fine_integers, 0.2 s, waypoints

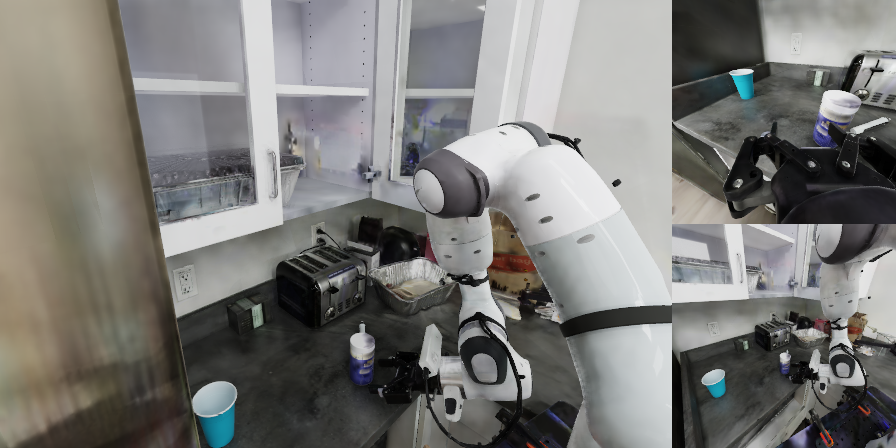R 444 72 101, 73 62 -30, 64 -77 -1, 88. Camera -89 473 738, 82 -46 -34, -48 -87 0
44447,7152,10128,-21097,-7626,-15504,8762

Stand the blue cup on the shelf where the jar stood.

44248,7237,10728,-21296,-7587,-15508,8758
